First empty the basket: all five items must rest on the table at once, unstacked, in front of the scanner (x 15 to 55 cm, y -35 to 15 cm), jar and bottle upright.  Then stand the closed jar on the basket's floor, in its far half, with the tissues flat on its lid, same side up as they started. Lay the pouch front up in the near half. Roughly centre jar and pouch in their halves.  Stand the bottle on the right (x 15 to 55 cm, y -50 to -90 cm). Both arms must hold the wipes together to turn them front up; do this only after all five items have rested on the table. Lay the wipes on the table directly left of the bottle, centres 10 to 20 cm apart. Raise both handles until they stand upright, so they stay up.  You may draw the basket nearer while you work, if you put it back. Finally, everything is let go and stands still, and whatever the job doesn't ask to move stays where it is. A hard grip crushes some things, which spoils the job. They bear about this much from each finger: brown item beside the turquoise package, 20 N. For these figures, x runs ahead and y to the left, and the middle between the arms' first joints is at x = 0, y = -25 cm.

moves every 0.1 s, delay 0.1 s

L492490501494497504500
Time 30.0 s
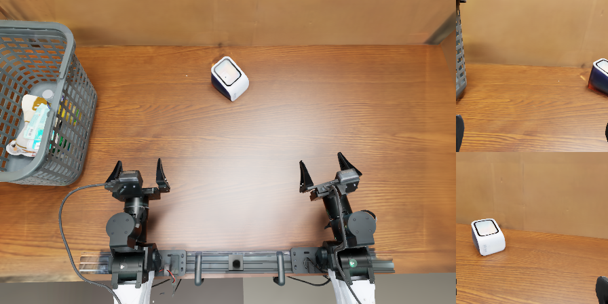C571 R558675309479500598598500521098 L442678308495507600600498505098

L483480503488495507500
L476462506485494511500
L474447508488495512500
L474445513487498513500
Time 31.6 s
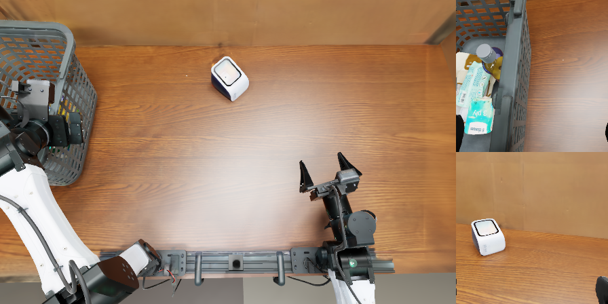C571 R558675309479500598598500521098 L399651326488573567599514503098

L488487512502506495500
L491488511503505496500
L493489510503504496500
L493490509503504496500
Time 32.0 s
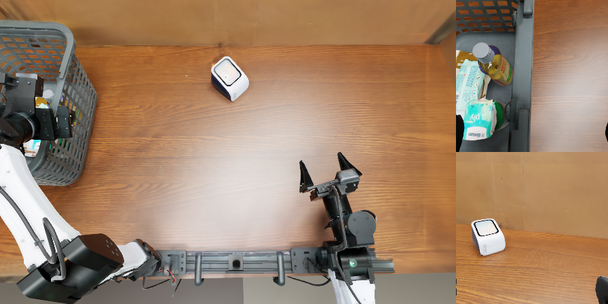C571 R558675309479500598598500521098 L395652329497577564600505499098

L493491508503504496500
L493491508503503496500
L493491508503503496500
L495489507504503498500
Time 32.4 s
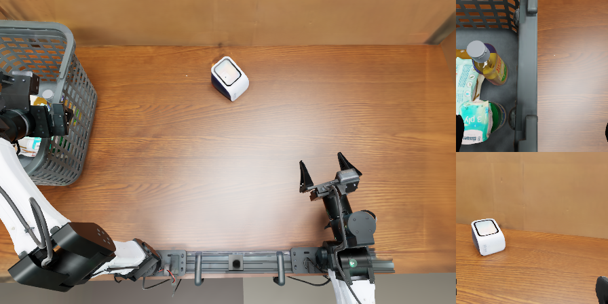C571 R558675309479500598598500521098 L393654331503578562600499497098

L496488506504502500500
L498487504504502501500
L498487504504502501500
L498488504504502501500
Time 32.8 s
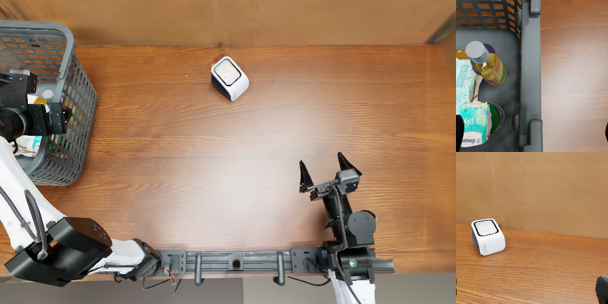C571 R558675309479500598598500521098 L393654331504578562600498497098

L498488504504502501500
L499491503504501500500
L500494501
L499497501
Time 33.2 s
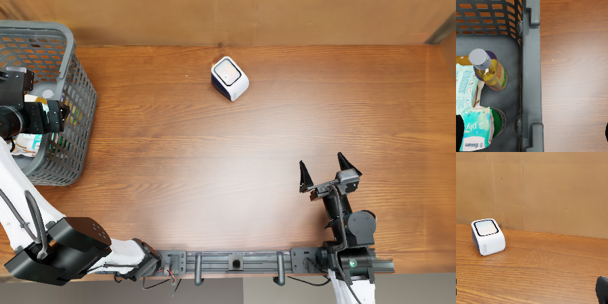C571 R558675309479500598598500521098 L392651332504577564600498495098

L499498501
hold
hold
hold
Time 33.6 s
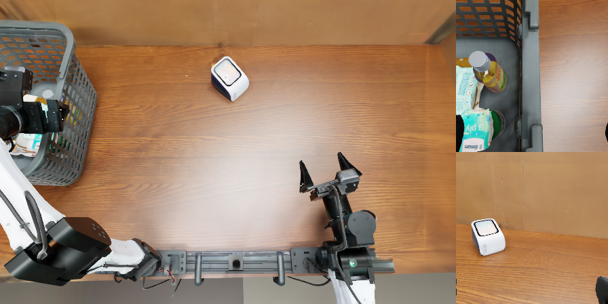C571 R558675309479500598598500521098 L392651332505576565600498495098

L499509512500500501491
L498516521500500501491
L500524523498499499482
L503525515495498497482
L504527511494497496482
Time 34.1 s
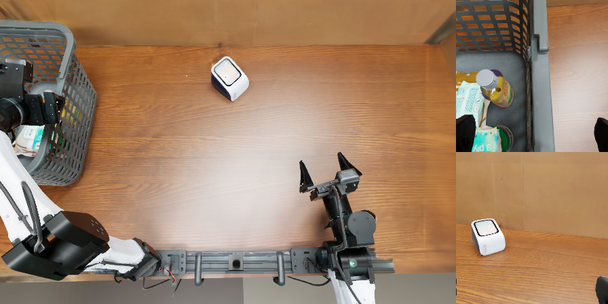C571 R558675309479500598598500521098 L391652339503573568600501493078

L503525509495497497482
L503525509495498498482
L504525507495498497482
L504524505495498498489
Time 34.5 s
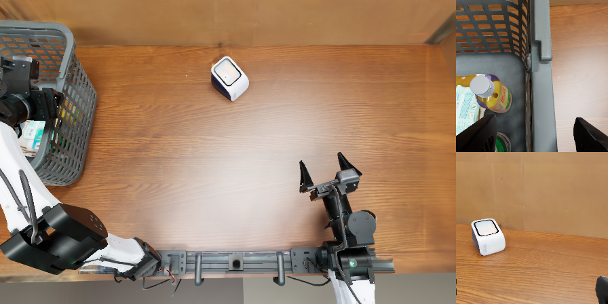C571 R558675309479500598598500521098 L390655343504573568600501494046

L504521503495498498500
L504521502495498498490
L503521503495498498491
L504522503495498497500
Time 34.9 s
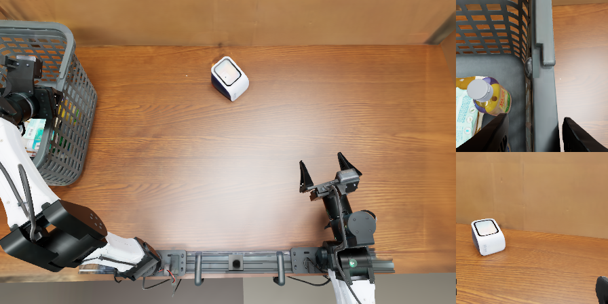C571 R558675309479500598598500521098 L390657345503573568600501494034

L505522503495498497500
L504520501495498498491
L505518499495498498491
L503516498495498498500
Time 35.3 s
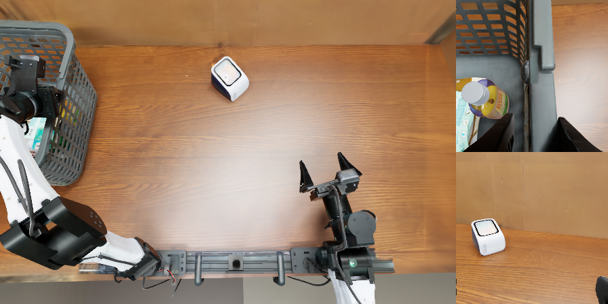C571 R558675309479500598598500521098 L392659346504573568600500494025

L501516497495498499500
L501516497495498499500
L501516498495498499500
L501513498496498499494
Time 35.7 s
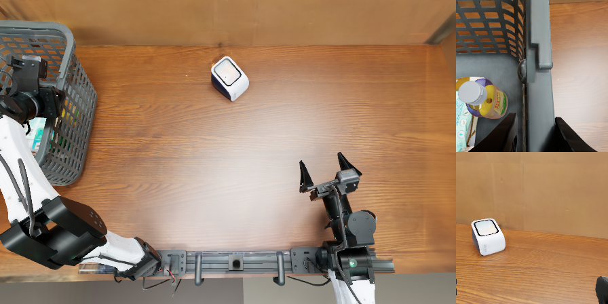C571 R558675309479500598598500521098 L392661346504575566600499494025

L501508499497498499494
L500505499
L500504499
L500504499
L500504499499499499491
L500504499499499499491
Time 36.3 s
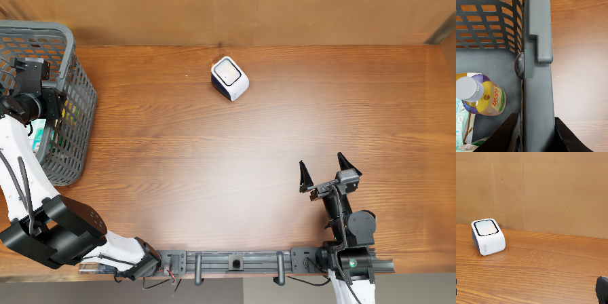C571 R558675309479500598598500521098 L392662346504575566600499494022

L500504499499499499491
L500504499
L500504499
L500504499
L500504499
L500504499
L500504499
L500504499
L500504499
L500504499
L500504499
L506503494
L512502489
L521502479
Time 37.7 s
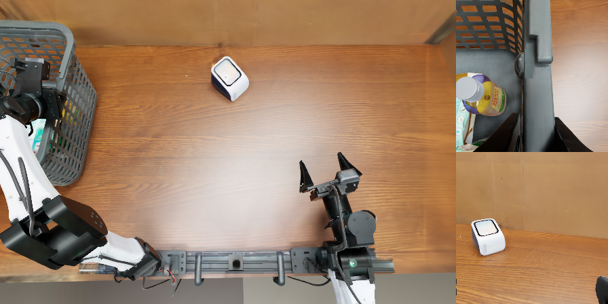C571 R558675309479500598598500521098 L392662346503574567600501495022

L530502470498499498490
L537501464497499497490
L538501463497498497490
L537501465497498497490
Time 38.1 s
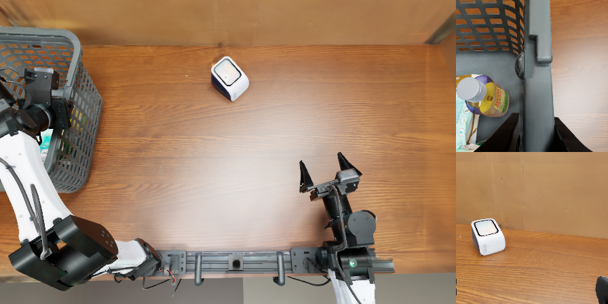C571 R558675309479500598598500521098 L400662338502574567600502495022

L537500465498498496490
L527500475498498496490
L525500476498498496490
L524500478499498496490
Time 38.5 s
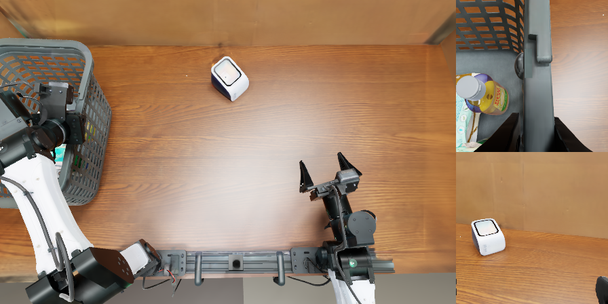C571 R558675309479500598598500521098 L407662330501575566600503496022

L526500476499498496490
L521500481499498496490
L518500483499499496490
L517500484499499496490
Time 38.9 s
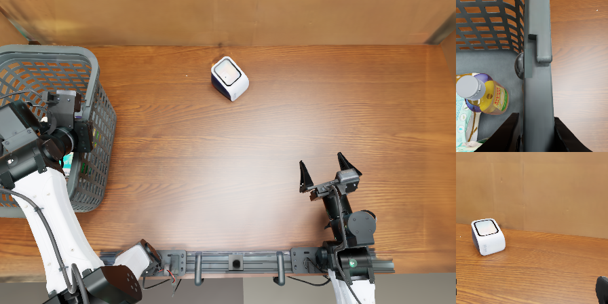C571 R558675309479500598598500521098 L412662326500575566600503496022

L518499484499499496490
L517499484499499496490
L516499486499499496490
L516499486499499496490
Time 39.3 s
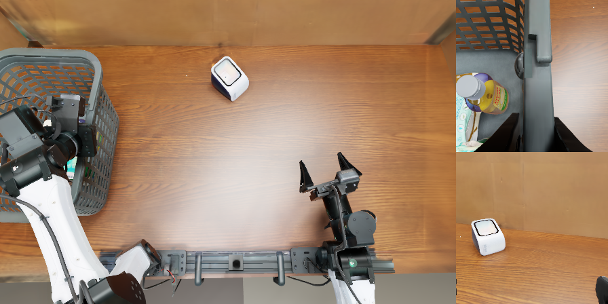C571 R558675309479500598598500521098 L414662323500575566600503497021

L516499486499499496490
L515499486499499496490
L513499489499499496490
L511499491500499496490
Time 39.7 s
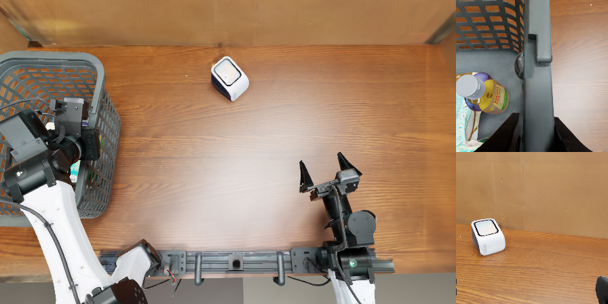C571 R558675309479500598598500521098 L416662321500575566600503497021

L510499492500499496490
L510499492500499496490
L509499493500499496490
L509499493500499496490
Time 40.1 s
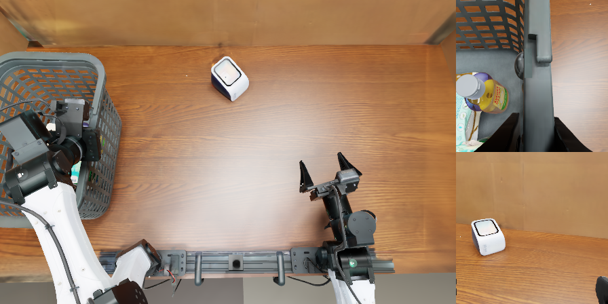C571 R558675309479500598598500521098 L417662320500575566600503497021

L508499494500499496490
L506499496500499496490
L505499498500499496490
L504499498500499496490
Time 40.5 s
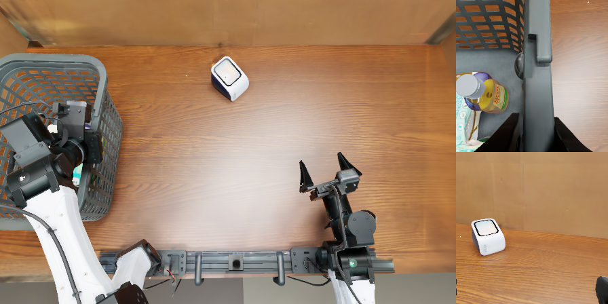C571 R558675309479500598598500521098 L418662319500576565600503497021

L503499499500499496490
L503499500500499496490
L503499501501499497490
L503499501501499497490
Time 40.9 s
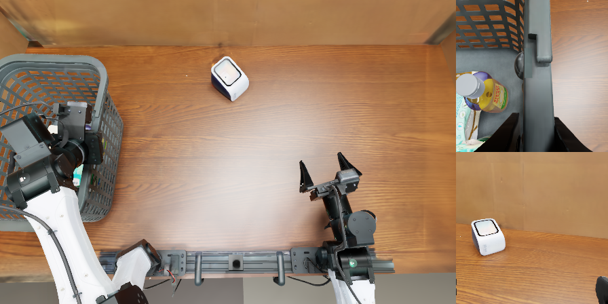C571 R558675309479500598598500521098 L418662319500576565600503497022

L502499500501499497490
L502499500501499497490
L503499501501499497490
L503499501501500497490
L503499501501499497490
L502499501
L502499501
L502499501
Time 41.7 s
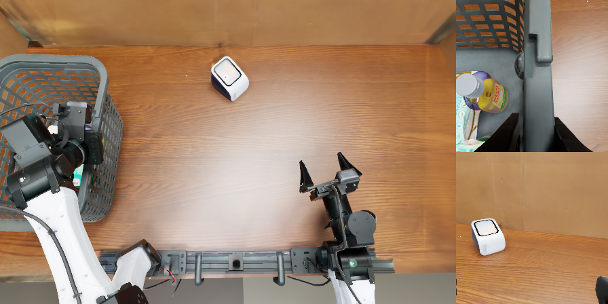C571 R558675309479500598598500521098 L418662319500576565600502497022

L502499501
L502499501
L502499501
L502499501500500498529
L502499501500500498529
L497499501500504506517
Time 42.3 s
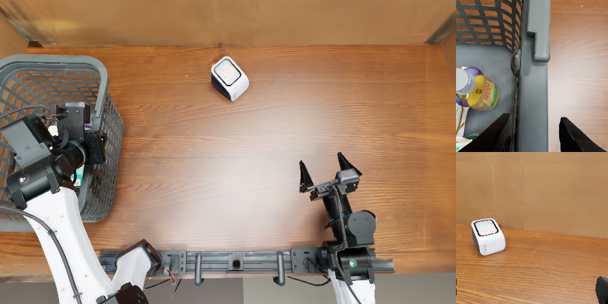C571 R558675309479500598598500521098 L422662318508576565599487503049

L489499502501506514500
L490499502500507515500
L490500501499507515500
L490477499499507514500
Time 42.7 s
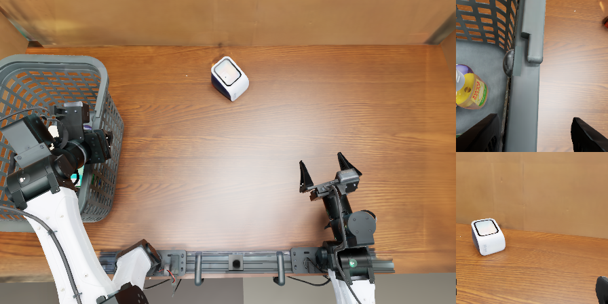C571 R558675309479500598598500521098 L421662319507575565599488504050

L490453499499506513500
L478436498500503514500
L465437496500500515500
L455464490497497515500
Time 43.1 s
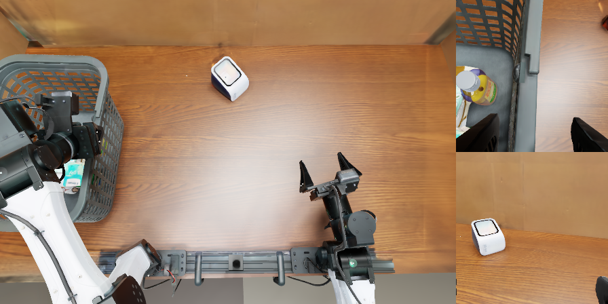C571 R558675309479500598598500521098 L418646317503578563599492506050

L451486488494497514500
L452499485491498513500
L464499489493501512500
L469508488490504511530
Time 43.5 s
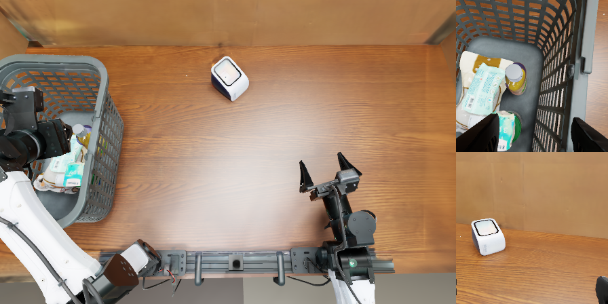C571 R558675309479500598598500521098 L404644313494581558599497515050

L472517484487506509530
L468524483484506508514
L472530483483509506500
L477533482482511504500
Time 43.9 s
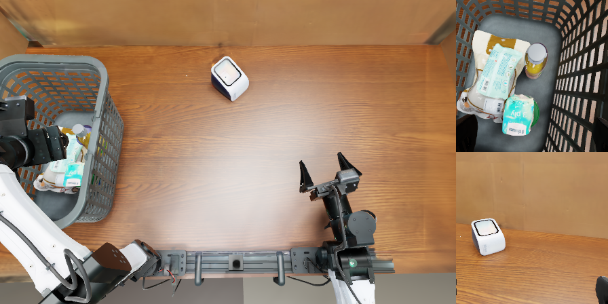C571 R558675309479500598598500521098 L397652309494589546599498516080

L481534483483512503500
L486539484484513502500
L491545485485513501500
L493545486486513500500
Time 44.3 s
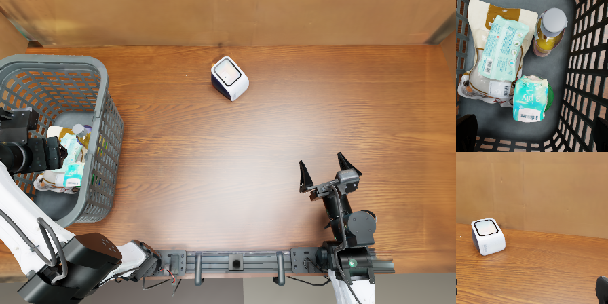C571 R558675309479500598598500521098 L394663305499594533599497511080

L493535489489511501500
L493530492493510502500
L494527494495509503500
L496525493496508503500
